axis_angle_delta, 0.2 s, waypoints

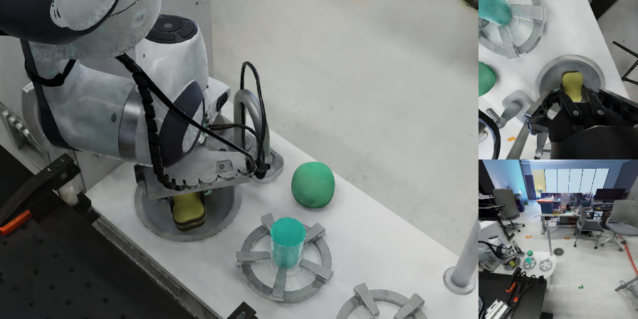R 536 178 0, -2 -1 -100, -86 52 1, 40. Camera 160 -316 885, 44 44 -79, 71 -70 0

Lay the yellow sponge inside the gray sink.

position: 0.6 0.5 -1.5; rotation: 0.67 -0.57 0.48 1.5; gripper: 0.0
